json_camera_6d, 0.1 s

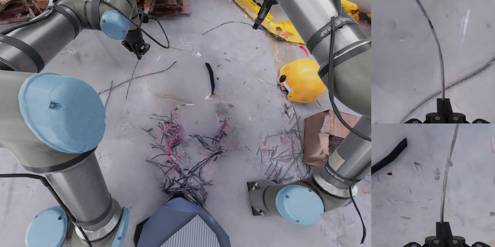R 317 -441 709, -7 32 94, 43 -84 32, 3. L -227 -330 772, -6 32 94, 97 24 -2, 3. Camera 758, 6 -32 -94
{"right": {"position": [0.317, -0.441, 0.709], "rotation": [-0.898, -0.431, 0.084, 0.434, -0.843, 0.318], "gripper": 0.003}, "left": {"position": [-0.227, -0.330, 0.772], "rotation": [0.230, -0.916, 0.329, 0.971, 0.238, -0.016], "gripper": 0.003}}

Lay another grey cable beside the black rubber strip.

{"right": {"position": [0.317, -0.441, 0.709], "rotation": [-0.899, -0.430, 0.085, 0.433, -0.843, 0.318], "gripper": 0.000}, "left": {"position": [-0.211, -0.337, 0.735], "rotation": [0.231, -0.916, 0.328, 0.971, 0.239, -0.016], "gripper": 0.000}}
